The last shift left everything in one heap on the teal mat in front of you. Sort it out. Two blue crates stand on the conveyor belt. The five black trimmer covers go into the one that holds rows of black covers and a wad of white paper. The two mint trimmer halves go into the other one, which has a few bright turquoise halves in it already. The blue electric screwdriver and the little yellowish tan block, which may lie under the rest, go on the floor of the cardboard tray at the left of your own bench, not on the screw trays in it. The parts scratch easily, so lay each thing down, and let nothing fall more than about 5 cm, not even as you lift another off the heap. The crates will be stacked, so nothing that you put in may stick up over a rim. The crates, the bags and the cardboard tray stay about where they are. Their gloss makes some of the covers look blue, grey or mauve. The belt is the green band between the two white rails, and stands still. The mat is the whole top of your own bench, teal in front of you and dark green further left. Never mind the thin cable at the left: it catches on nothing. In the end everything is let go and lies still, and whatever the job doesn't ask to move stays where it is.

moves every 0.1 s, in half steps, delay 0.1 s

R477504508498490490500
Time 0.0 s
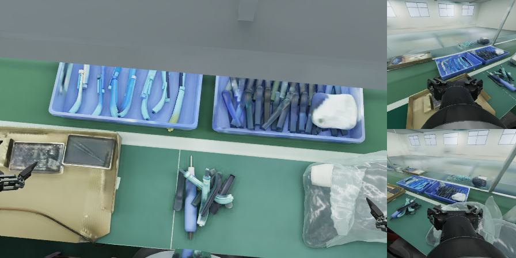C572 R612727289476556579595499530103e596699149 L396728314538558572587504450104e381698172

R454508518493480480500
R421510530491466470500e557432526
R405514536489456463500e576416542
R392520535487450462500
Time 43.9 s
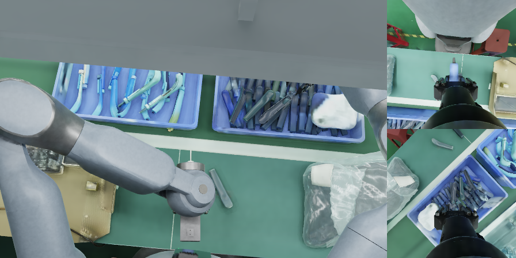C572 R573760367495600494434502575033e594655289 L496767280500600500400500502035e423646308

hold
R477502482502496501500 L472494504501488498490
R457504463502490501500 L446492506500478500490
R432504433500484500500 L409492506499466502490
R415506417502480501500 L386492509499456502490
R405508406502476501505 L373496508499452502490
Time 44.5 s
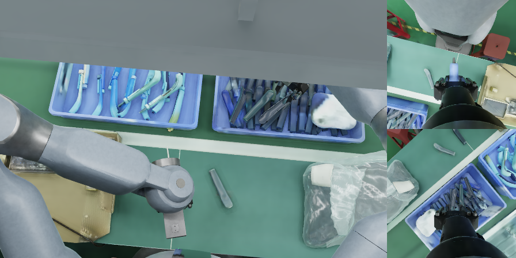C572 R563760359495600495429500570033e597651286 L483766282500600500402500482035e408645302

R403508404500476500505 L374498506500452500490
R403508406500476500505 L374500506500452500490
R404506408502476501500 L376500507499452502490
R405506406502476501500 L378502508499452502490
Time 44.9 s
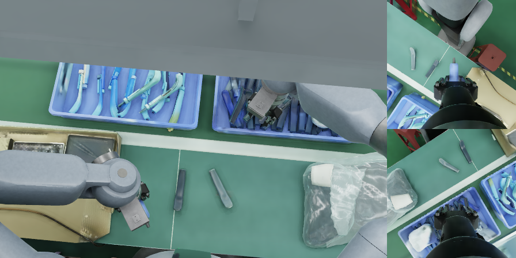C572 R544762341496600496419499558039e597646284 L457765284499600501414499449035e378650278

R406506407503478499500 L379502510500452500490
R406506409503478499500 L380502509500452500490
R404506408501476498500 L382500514503450499490
R406506409501476498506 L385500517503450499490
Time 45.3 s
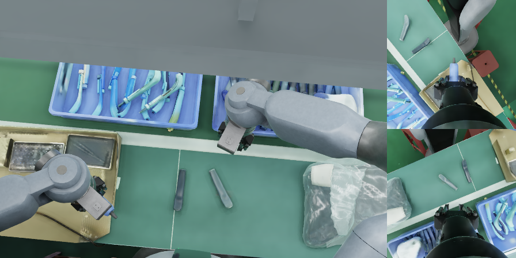C572 R525763323497600497411498545039e592643286 L431765286497600501436499423035e358670244

R406506409502476501506e454502528 L376504512500448500490
R408506408502478501506e448510531 L355504509499444502490e506490386
R406508407500478500500 L345504509498442504490e512490399
R407508410500476500500 L372522510499452502490
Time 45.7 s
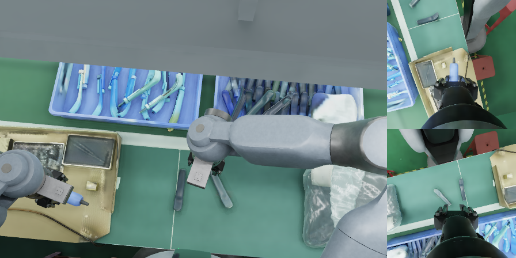C572 R505764306498600499405498531046e581643292 L407765289498600501468500405035e357683218

R411508416503478499500 L393540512500456500490
R434506434500484500500e448534531 L435568506499474502490
R453504452500488500500e472544525 L471586501499492502490e494468519
R477504477 L495576491e493466527
